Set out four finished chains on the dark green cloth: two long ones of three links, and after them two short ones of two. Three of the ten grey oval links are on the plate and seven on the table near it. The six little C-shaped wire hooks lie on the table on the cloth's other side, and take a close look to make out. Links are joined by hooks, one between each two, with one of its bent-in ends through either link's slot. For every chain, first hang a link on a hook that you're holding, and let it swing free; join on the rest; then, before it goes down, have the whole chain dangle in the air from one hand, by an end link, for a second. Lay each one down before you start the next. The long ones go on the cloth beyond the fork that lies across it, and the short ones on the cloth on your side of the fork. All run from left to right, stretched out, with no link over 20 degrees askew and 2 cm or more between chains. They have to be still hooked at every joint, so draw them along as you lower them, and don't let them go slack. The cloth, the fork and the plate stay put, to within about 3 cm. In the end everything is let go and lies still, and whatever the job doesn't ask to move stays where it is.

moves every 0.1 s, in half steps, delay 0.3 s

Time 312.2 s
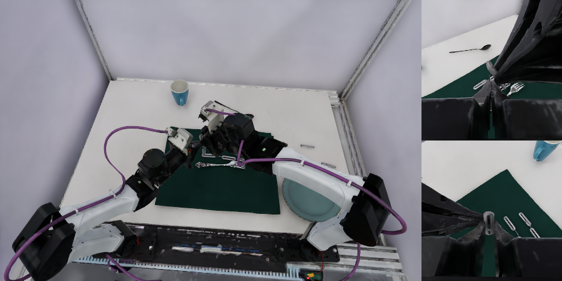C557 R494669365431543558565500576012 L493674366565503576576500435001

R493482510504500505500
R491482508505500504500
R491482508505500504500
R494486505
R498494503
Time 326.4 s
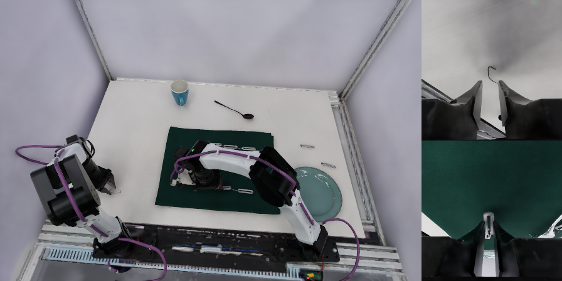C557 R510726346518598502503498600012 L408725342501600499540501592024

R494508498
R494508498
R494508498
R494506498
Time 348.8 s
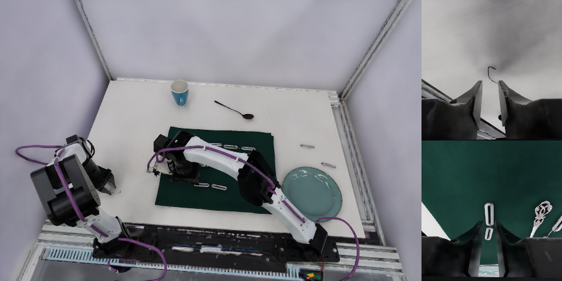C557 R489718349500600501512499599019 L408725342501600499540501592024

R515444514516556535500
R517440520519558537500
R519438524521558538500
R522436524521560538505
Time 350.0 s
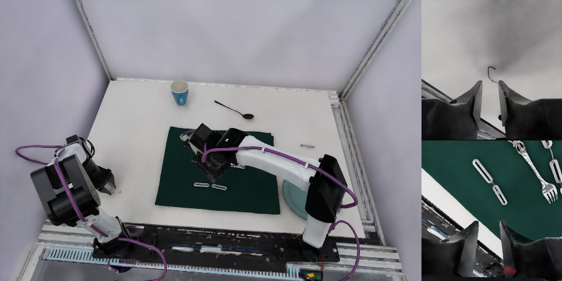C557 R504696345476594524569499572032 L408725342501600499540501592024

R498494519508506506500
R498492519508506506500
R498490516508504506500
R500490510505502504500
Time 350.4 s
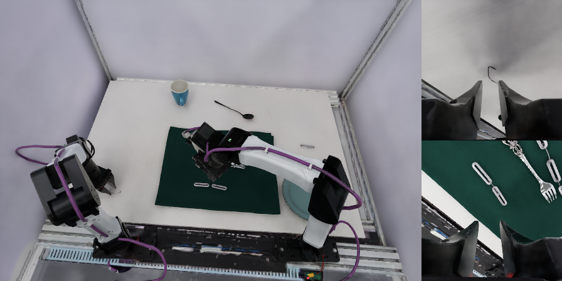C557 R503696346475593526571500570032 L408725342501600499540501592024

R500490503
R500492500
R500496500
hold
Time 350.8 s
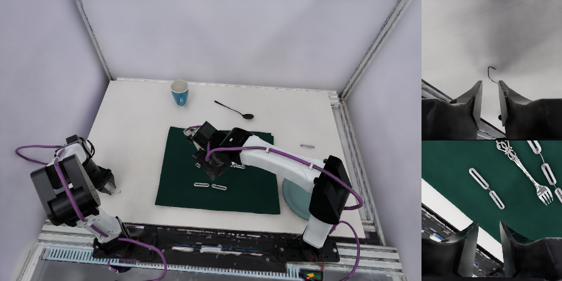C557 R503695348474592529573499569032 L408725342501600499540501592024

hold
R526506512498494496500 L500502500
R552512524496488495500 L500506500
R576520532494484491500 L500510497
R563520520493482492500 L500510497
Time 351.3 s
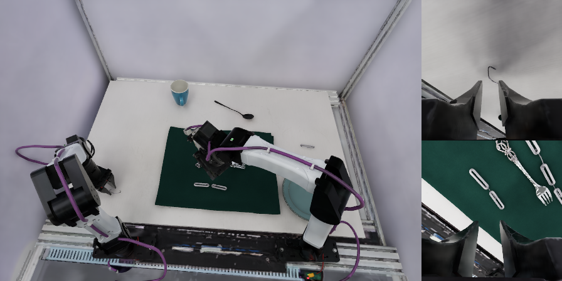C557 R504695348474592529573499568032 L408725342501600499540501592024

R558520516493478492500 L501512496
R558522513493474492500 L501514496
R571526519492472491500 L499516494
R558520516492478494500 L499514494
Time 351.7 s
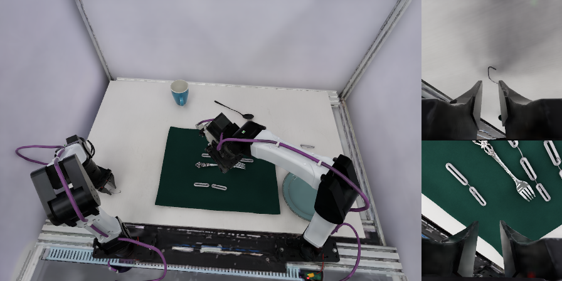C557 R514696355477593529573497569032 L408725342501600499540501592024

R557520518492476494500 L501512496
R558522513490474493500 L501510496
R571526516489472492500 L501510496
R560522510489478492500 L501510496
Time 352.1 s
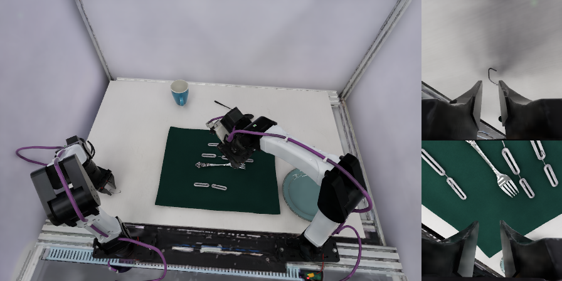C557 R524698360479594526568495573032 L407726342500600499539501592024

R562524507487476490500 L500510497
R562526504486474492500 L501510498
R574530508484472491500 L500508500
R563532503483478492500 L500506500
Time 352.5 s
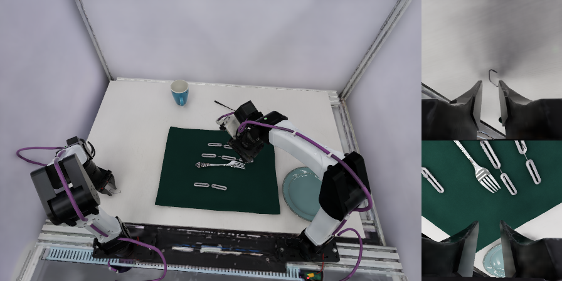C557 R534700366480595525564493577032 L408727342501600499539501592024

R563536503482476491500 L500504500
R559540502480474490500 L500504500
R570544507478472489500 L500506500
R556540505479478492500 L500504500
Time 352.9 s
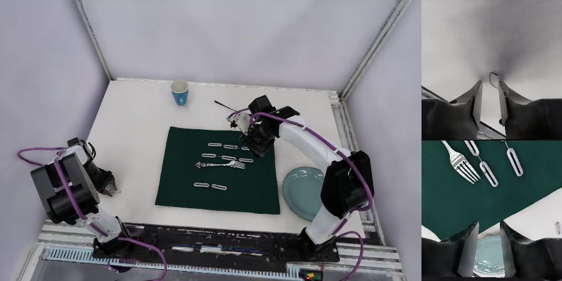C557 R545700371482595524559491581032 L408728342501600498539501592024

R556534509482476494500 L500504500
R554528515484474495500 L500502500
R563528523484474495500 L500502500
R552526517484478495500
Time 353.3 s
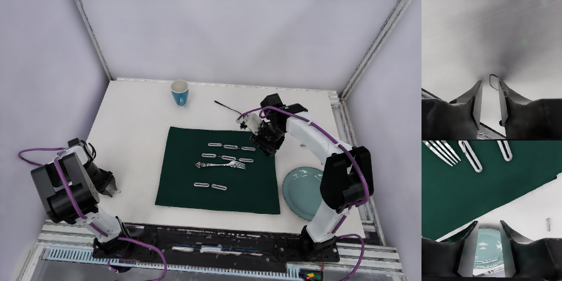C557 R557704374486597517552492585032 L408729342501600498539501592024

R553530513484476495500
R552530511482474494500
R566532519482474494500
R554530515484478495500
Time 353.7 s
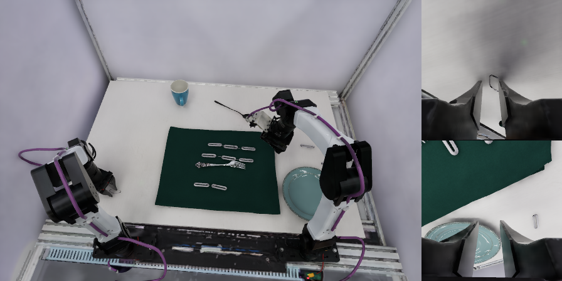C557 R567706379488598515547492588032 L408729342501600499539501592024

R556534512482478494500
R556534512480474493500
R567536521482472491500
R556534512482478494500
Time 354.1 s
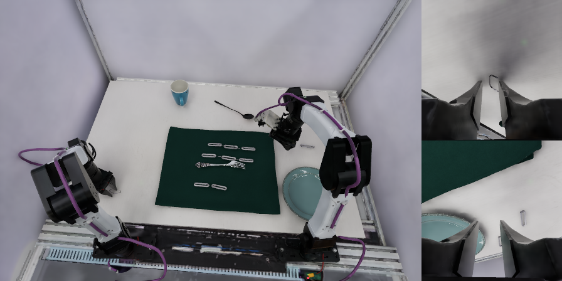C557 R578709384491599512540493591032 L408729342501600499540501592024

R558538506480476493500
R557540508479472492500
R559542515480470490500
R554544508479476492500
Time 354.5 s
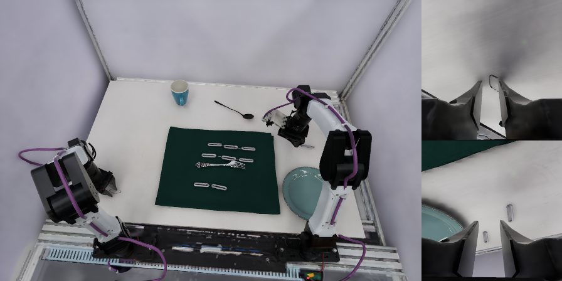C557 R587711389494599509533493594032 L408729342501600499540501592024

R543548500479480494500
R528548496481482498500
R521548496483484500500
R516546495484488501500
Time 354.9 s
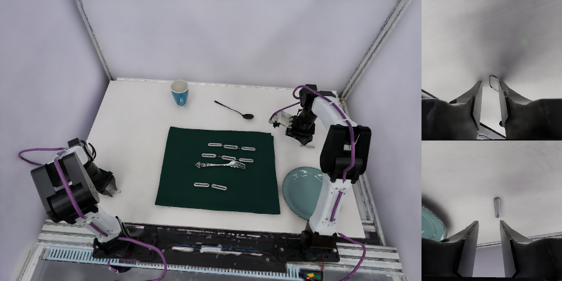C557 R597715394499600506524495597032 L408729342501600499540501592024

R512542497487490500500
R510536500489492502500
R507534500490492503500
R507536500490492503500
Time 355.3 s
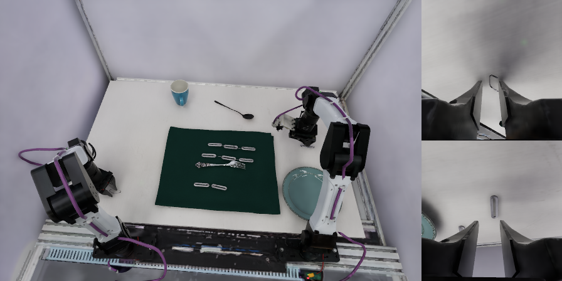C557 R601719394500600502520498598032 L408729342501600499540501592024

R508536499490492503500
R507536498490494503500
R502532497490494503500
R498528496490494503500
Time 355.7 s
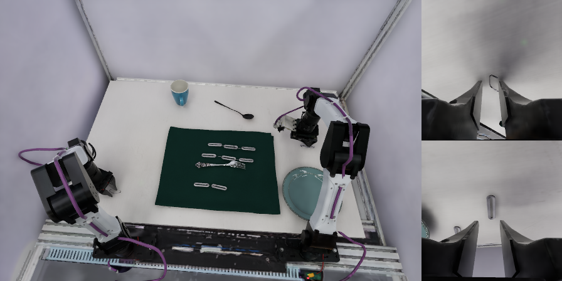C557 R603721395501600502518498598032 L408729342501600499540501592024

R494524495490494503500
R494522495490496503500
R492524494490496503500
R493524492489496504500
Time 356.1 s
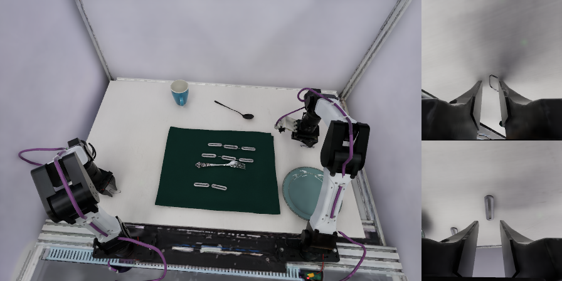C557 R604722396501600502518498598032 L408729342501600499540501592024

R493524490489496504500
R493514490492496504500
R493502490
R495496494
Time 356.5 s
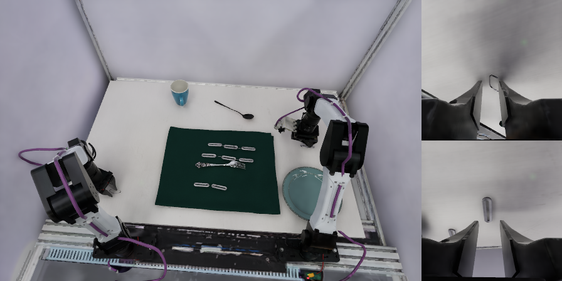C557 R604724396501600501517499599032 L408729342501600499540501592024

R494496495
R495496496
R496496499
R497496500
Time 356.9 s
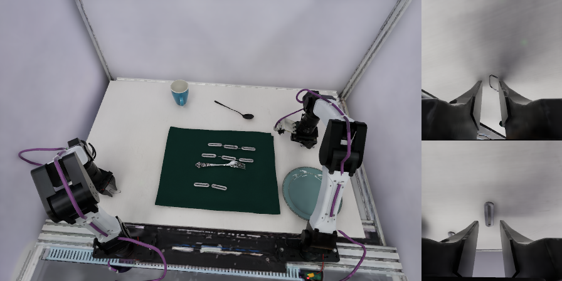C557 R604726396501600498516501599032 L408729342501600499540501592024

R499496502
R499496502
R499496502
R499496502
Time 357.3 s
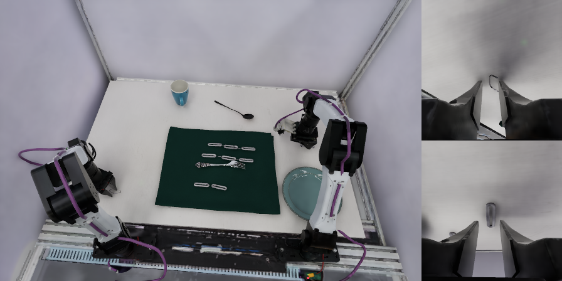C557 R604726395500600498515502599032 L408729342501600499540501592024

R500496500
R502496501
R502496501
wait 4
R502500501
R500504503
R502508504
R503512502
R503518502
R503522502
R503526502
R503528502
R503528500
R502528497
R502528497497502500494 L501502498498498499494
R502528497497502500494 L501502498498498499494
R502526497497502500488 L501502498498498499488
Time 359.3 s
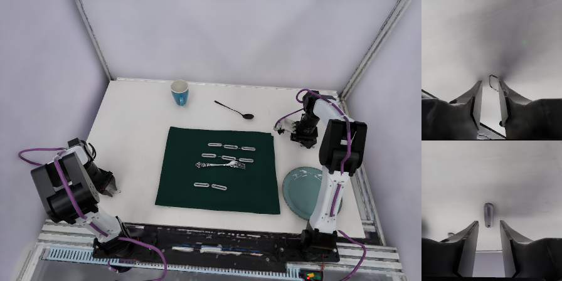C557 R604726396500600499515501599032 L408729342501600499540501592024

R502526494497500500488 L497502498499498502489
R502522494496500499488 L497502498499498502491
R502518497496500499490 L496502495498498503494
R503512500497500500492 L495502494498498503495
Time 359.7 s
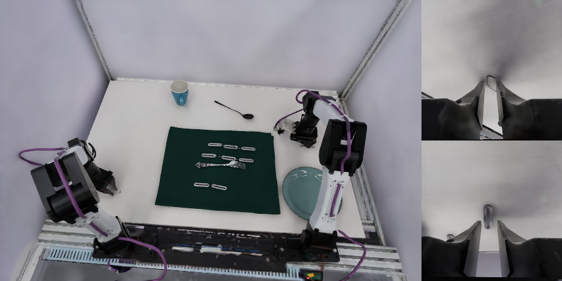C557 R604727396500600500515500599019 L408729343502600500540499592012

R502510497497500500493 L495502494495498504495
R501510496497500500495 L494502491495498504500
R502508494 L494502491495500504500
R500508493 L494502491495500504500
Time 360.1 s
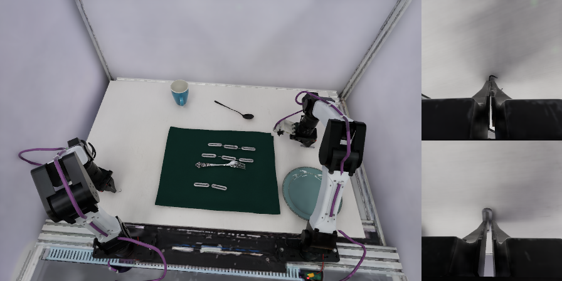C557 R604728397501600500515500599004 L408729343503600501539498592001

R499508492 L494502491495500504504
R500508493 L494502491495500504500
R500508493 L494502491495500504500
R500508493 L494502491495500504500
R500508493 L494502491495500504500
R500508493 L494502491495500504500
R500508493 L494502491495500504500
R500508493 L494502491495500504500
R500508493 L494502491495500504500
R500508493 L494502491495500504500
R500494493 L494488491495500504500
R500480493 L494474491495500504500
R493462490502504514500 L496460492507510508500
R487444490509508527500 L497448500523520510500
R471426485517512540500 L503436512540528513500
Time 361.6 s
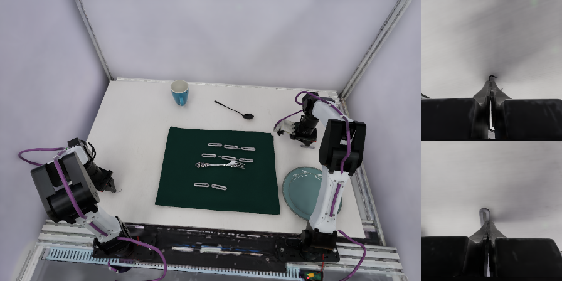C557 R604728397501600500515500599000 L408729342503600500539499592001

R454410481524514548500 L511434516548534513500
R432396477527514551500 L521436518550536510500
R416390479533514550500 L529440525550540507500
R430408487527510538500 L524454528541532506500
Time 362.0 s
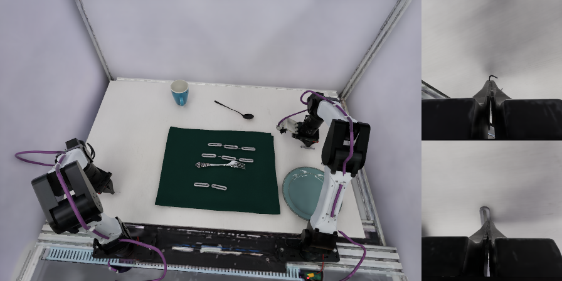C557 R603727395490599501520501598000 L409724340499600506546496589001

R427420487525512537500 L527456531541530506500
R424426490527512538500 L533456533541532506500
R425434486525512534500 L536456532539530505500
R417424487529512535500 L539448535542532507500
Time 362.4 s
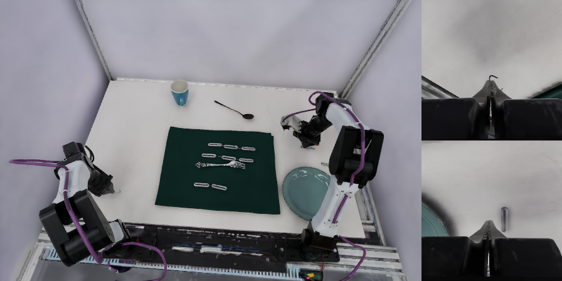C557 R595717389470595510525498597000 L411718339496597523558484580001

R412416494532512534500 L541448536544530505500
R409420491531512536500 L543452533542530504500
R402422491529510537500 L546450532542530504500
R400424490529512537500 L548448536544532505500
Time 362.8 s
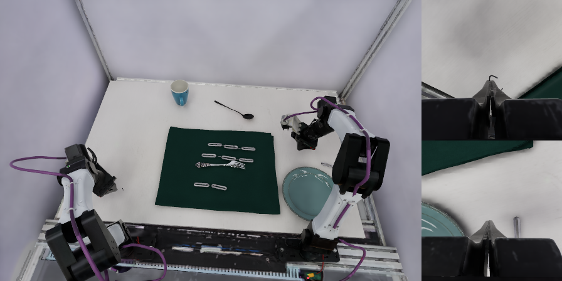C557 R587713384458589517532498595000 L415714340497594535567476570001

R397426487529512537500 L551446536544532505500
R395426486531512539500 L553444535544532505500
R396424489531512539500 L553444535544530505500
R396424492531512539500 L555444534544530505500
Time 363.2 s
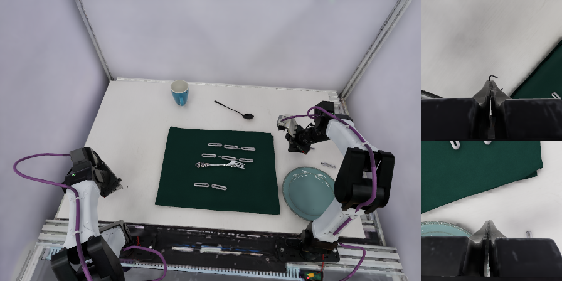C557 R575708378447581526538496592000 L421710342499588547575470558001

R422432504527508531500 L541454531536522502500
R420432502527508531500 L541450531536522502500
R419432501527510533500 L546448532537522501500
R407434487528510536500 L557444533542526501500
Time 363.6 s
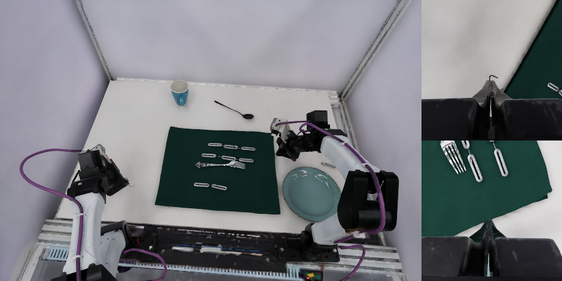C557 R561704372438571534544495590000 L428706343503581559583466543001

R422434494527508531500 L544448531537518501500
R423426502530510533500 L541446531537516501500
R421428505529512535500 L543446533539516502500
R411432495529512537500 L553442533543520503500
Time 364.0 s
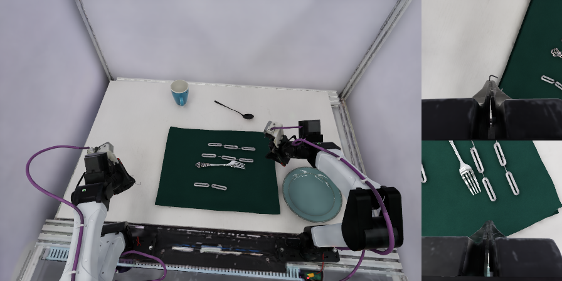C557 R549701367431560540548496588000 L436702344510573567589463527001

R429432501528510529500 L540446530537514501500
R431424508531514531500 L539440535540512500500
R429420511533518535500 L543438535542514501500
R420424502534518538500 L553436535544518501500
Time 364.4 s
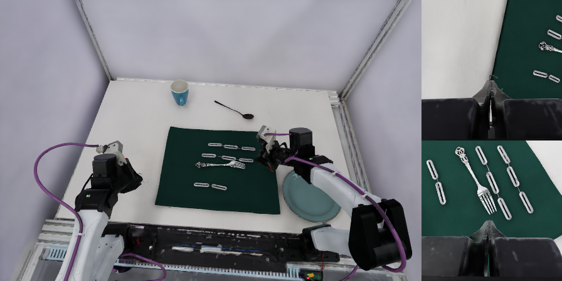C557 R538700363426550544550498587000 L442700345516567572592463514001

R408420498535518544500 L562432534547522501500
R410408507537522548500 L561424539551520499500
R422406514537524548500 L555424537550518497500
R419406514536524552500 L562420537552520497500
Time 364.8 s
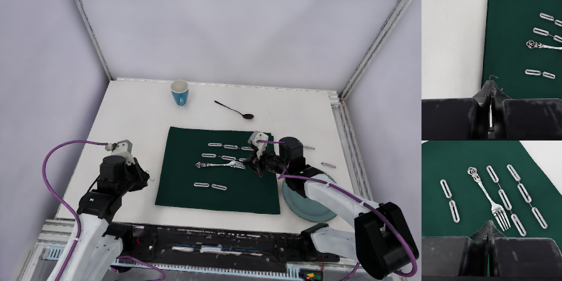C557 R529699360424542549553498585000 L448698347521561576594465503001

R420408517537526558500 L568416539555522497500
R437410517533524553500 L557422533550520497500
R432404524529520545500 L555420534548520496500
R430392533527518538500 L549422535548518496500
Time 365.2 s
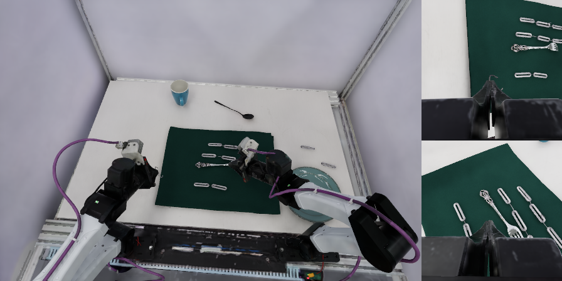C557 R516697357421527555557498582000 L456694349529551581594468487001

R417392537525514534500 L556424532548520496500
R430398530523510530500 L573422530552528497500
R460406523519510527500 L579414532558532496500
R487412518516510525500 L583408536564536495500
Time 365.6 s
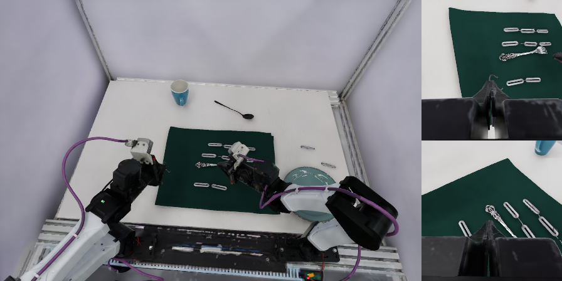C557 R506697358423518561562499579000 L463690352536540584592473473001

R491416516516508525500 L585404534566538495500
R490416513516506525500 L585398530568542493500
R489416512516506525500 L589394525569546492500
R490422510515504524500 L585394524558538489500
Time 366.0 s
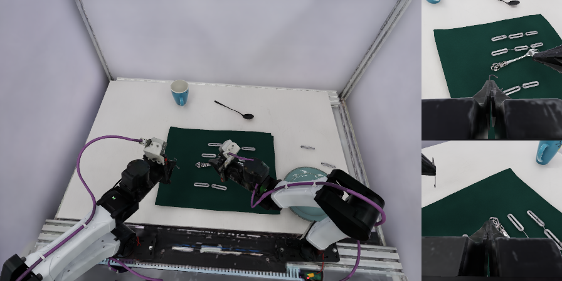C557 R500696360423515562563498578000 L472689356546530584589483457001

R491434506511502518500 L577396521549528485500
R494456501509500512500 L567400518539520485500
R497482498 L558396516534514481500
R500504497 L551390519533512480500
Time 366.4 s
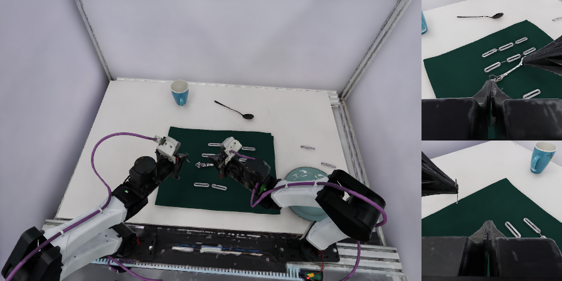C557 R499688362424505565565499576000 L482688361558520579581496442001

R501514498 L545390517531510479500
R501514498 L542398514528508479500
R501514498 L540402513527508481500
R501514498 L540404513526508482500
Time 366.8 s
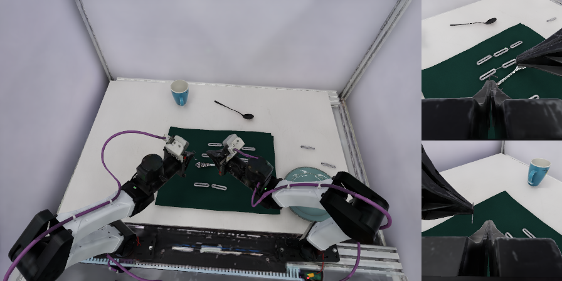C557 R499683362424501565565500576000 L487687363561517577579498438001

R501514498 L536406515526506482500
R501514498 L529406512524504481500
R501514498 L524410508523504482500
R501512498 L520410507523504482500
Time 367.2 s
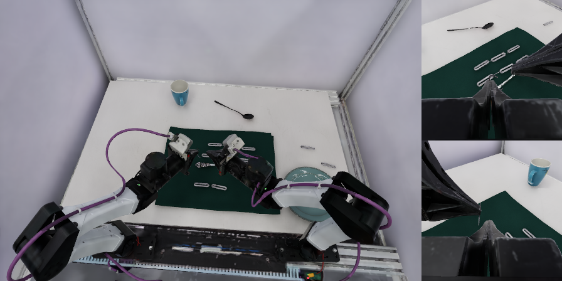C557 R499683362424501565565500576000 L490686364562516576578499437001

R501512498 L521410506523504482500
R501512498 L519412504523504482500
R501512498 L519414504523504482500
R501510498 L516420505520504483500
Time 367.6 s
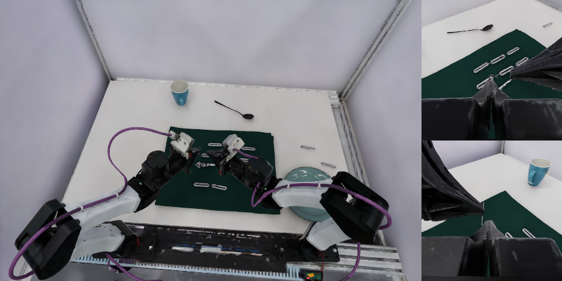C557 R499683362424501565565500576000 L491685365563515577577499437001

R500508500 L509440502515502486500
R500508500 L504464498509502492500
R500506500 L502484497505502496500
hold
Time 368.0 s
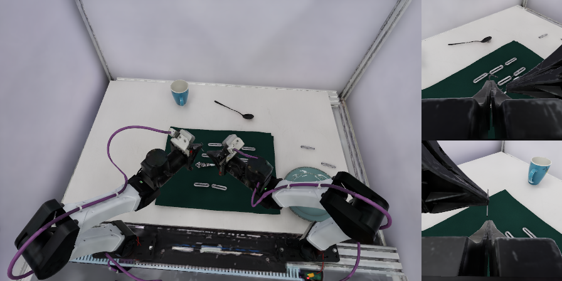C557 R499684362424502565565500576000 L493678366564507577577500436001

L501506498
L501510498
L501510498
L501510498
